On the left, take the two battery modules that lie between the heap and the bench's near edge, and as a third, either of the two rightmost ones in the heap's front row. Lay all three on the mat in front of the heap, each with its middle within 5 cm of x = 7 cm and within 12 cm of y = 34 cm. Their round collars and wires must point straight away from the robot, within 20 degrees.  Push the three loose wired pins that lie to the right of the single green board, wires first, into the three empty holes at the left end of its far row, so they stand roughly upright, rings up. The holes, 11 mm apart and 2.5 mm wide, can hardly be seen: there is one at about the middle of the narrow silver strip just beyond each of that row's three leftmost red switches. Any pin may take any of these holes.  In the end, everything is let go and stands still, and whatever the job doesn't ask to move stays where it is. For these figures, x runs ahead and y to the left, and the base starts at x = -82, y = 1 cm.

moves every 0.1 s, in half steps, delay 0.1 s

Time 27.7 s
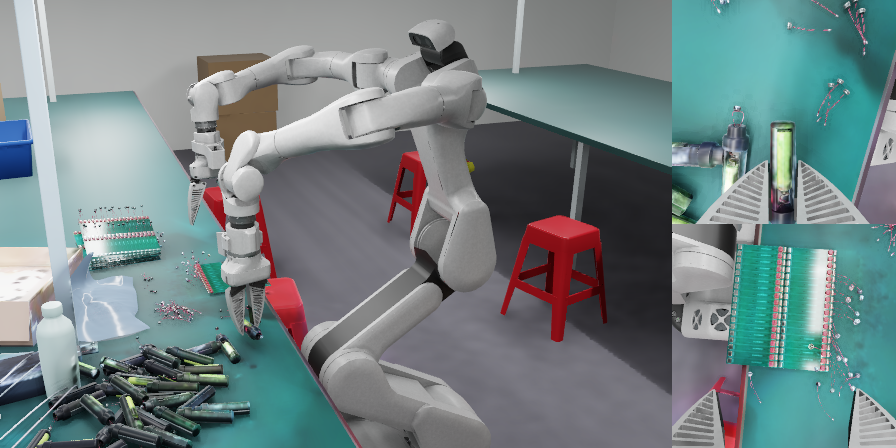C520 R417675742505599489409500458119e477588808 L451697623500600502583499555023e513561600 E500530

L508484484502540501490
L505488487502540501490
L509492488502538501490
L509494488502538501490
L512496485502540501490
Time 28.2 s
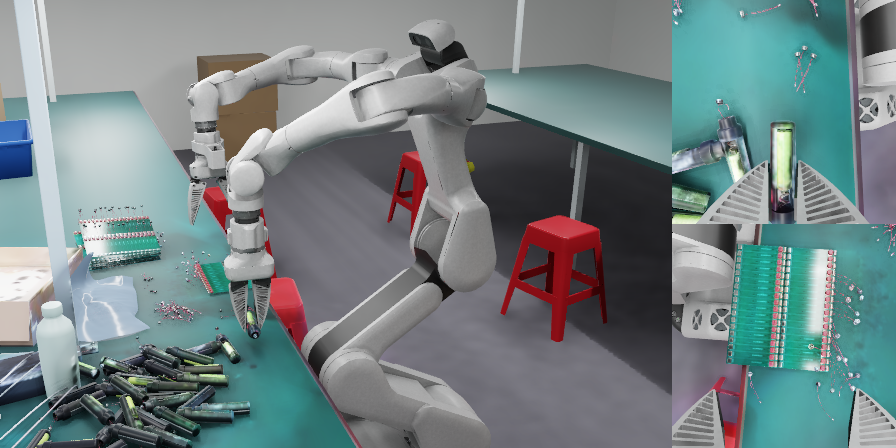C520 R417675742505599489409500458119e477588808 L454694618501600501598499521023e518554597 E500530

L511494487502540501490
L513494488502538501490
L512496485502538501490
L514496486503540499490
L514496486501540498490
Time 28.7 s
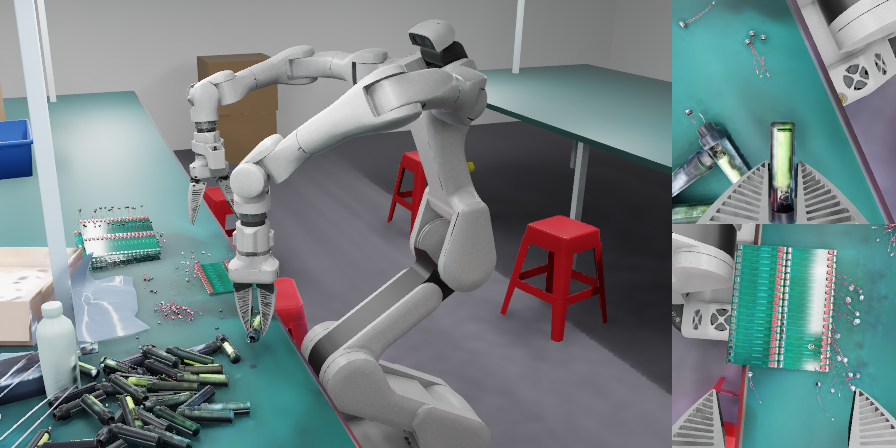C520 R417675742505599489409500458119e477588808 L458694614501600501599499489023e523552594 E500530

L513498483500538500490
L513498481502538501490e519502484
L515496482502538501490e518504485
L517498483501538498490
L515498482501538498490
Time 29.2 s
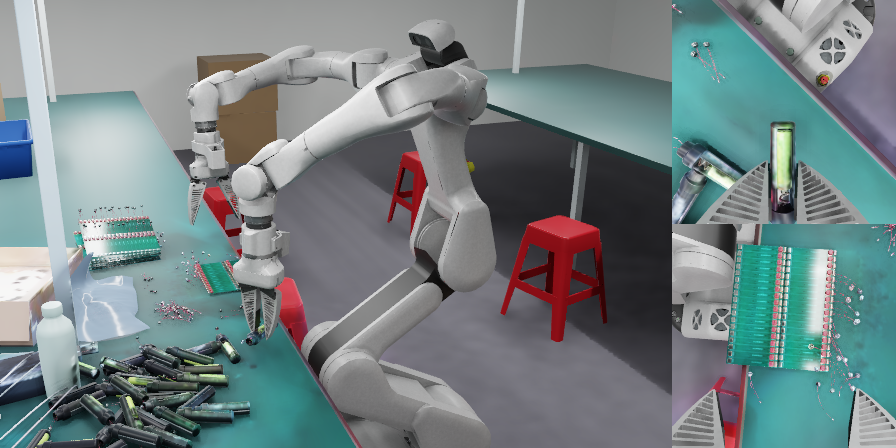C520 R417675742505599489409500458119e477588808 L461693610501600501589499455023e526551592 E500530

L513498481500538500490
L515500482500538500490
L517498483503538499490
L517498483503538499490
L516498480501538498490
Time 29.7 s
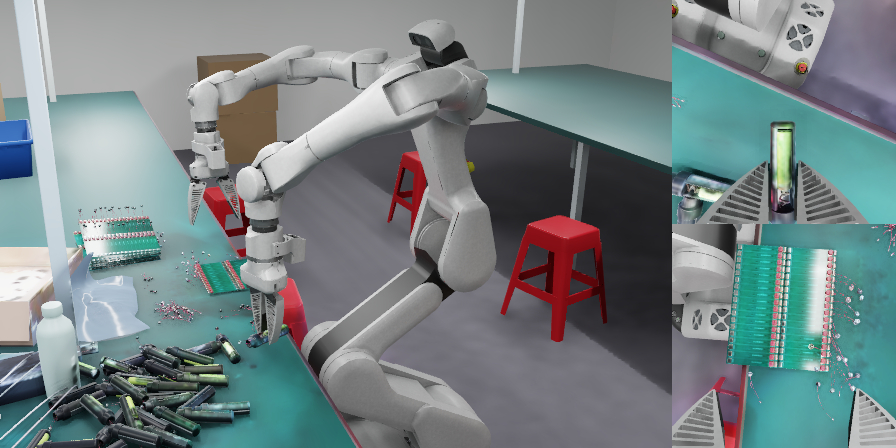C520 R417675742505599489409500458119e477588808 L465693606501600501565500424023e528551591 E500530

L517502483501538498490
L517504483501538498490
L514504490501522498490
L508510496501510498490e503512493
L504516500500508500490e500516494
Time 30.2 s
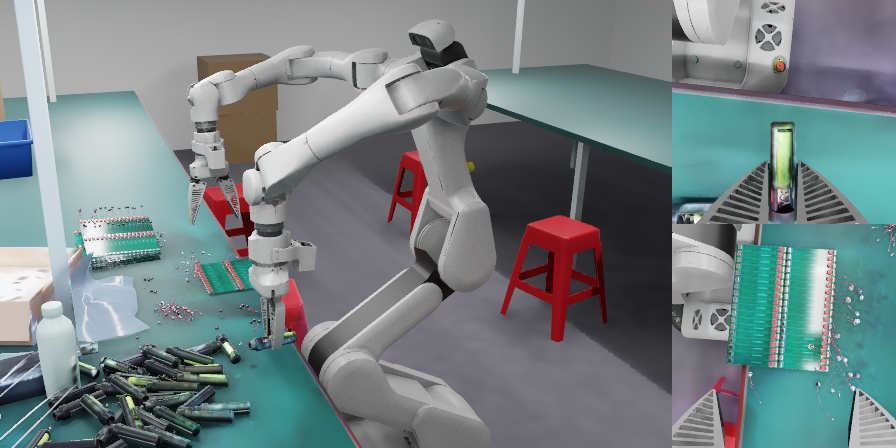C520 R417675742505599489409500458119e477588808 L467694602501600500545499410023e528552590 E500530

L512522496
L511520500501506498490
L509518499501506498490
L507514498
L505512498501504498490
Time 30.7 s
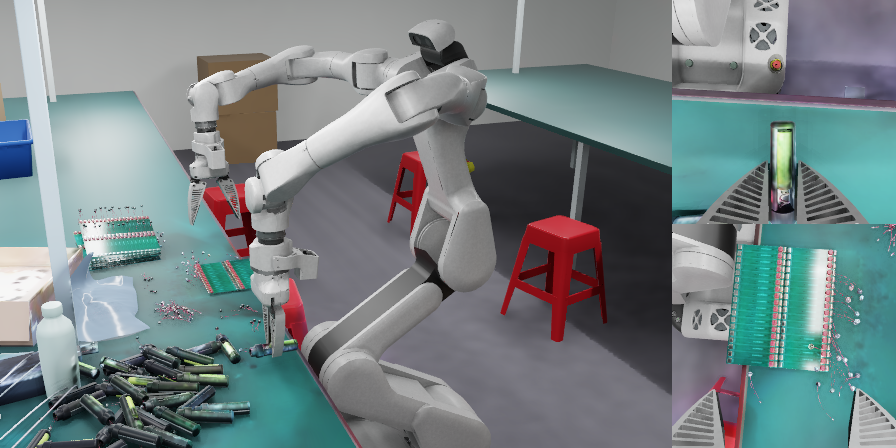C520 R417675742505599489409500458119e477588808 L469699602502600500541499409023e528555590 E500530

L504512500501506498490
L504510501
L504510501
L502510501
L500510500
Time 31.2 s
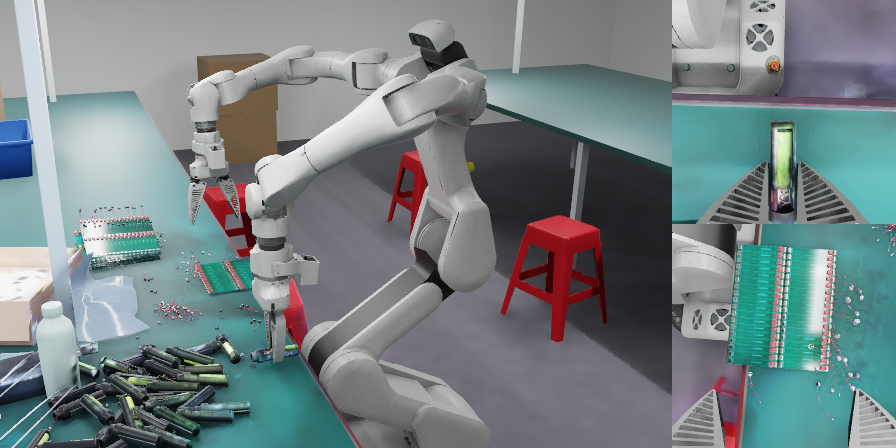C520 R417675742505599489409500458119e477588808 L470701601502600500539499408023e526556590 E500530

L500510500
L500510500
L498508499
L498508499
L498510499
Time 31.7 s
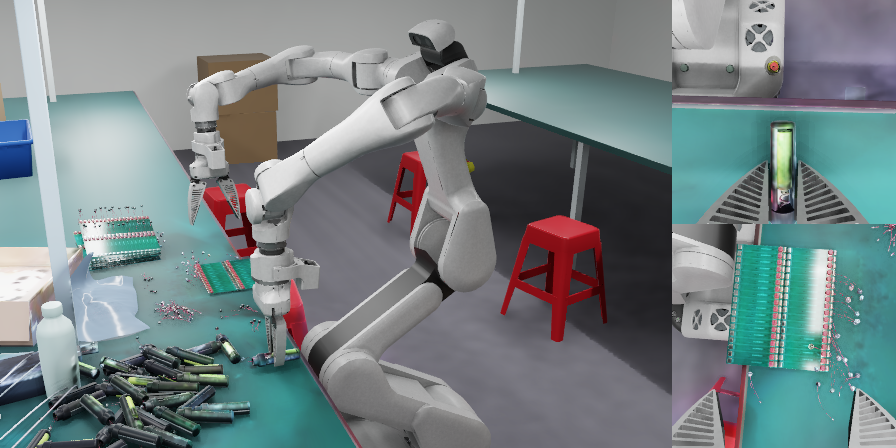C520 R417675742505599489409500458119e477588808 L470704602503600500538499408023e526558590 E500530

L498508499
L498504499
hold
hold
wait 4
L500500500499500502516
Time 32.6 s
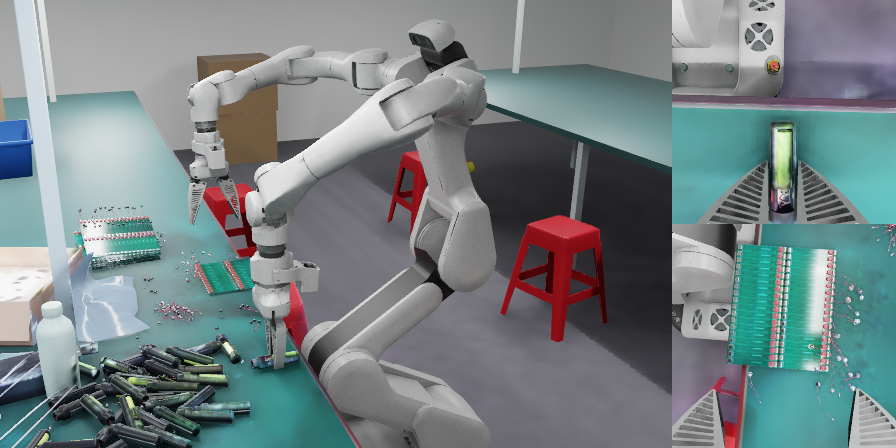C520 R417675742505599489409500458119e477588808 L470705601503600500538499408023e525558591 E500530

L500500500500500500516
L502500501500500500511
hold
hold
hold
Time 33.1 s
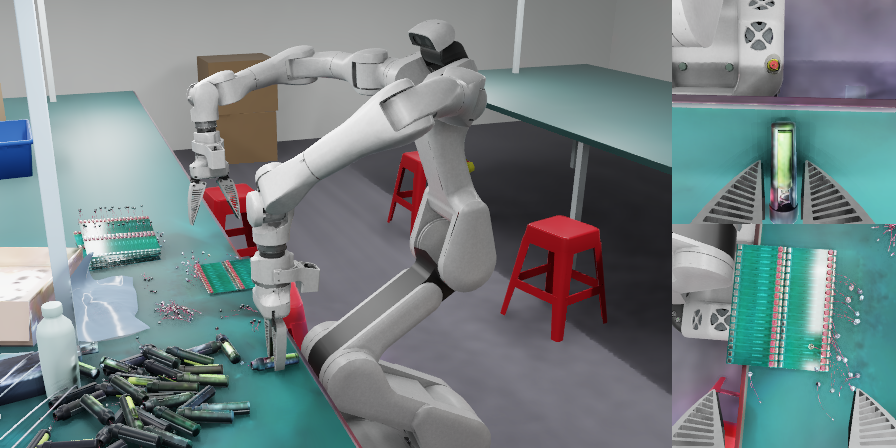C520 R417675742505599489409500458119e477588808 L470705602502600500538499408037e526557590 E500530

L498460499500496500500
L497422501500494500500
L487434506502480501500
L482464508502468501500
L479488505499464502500
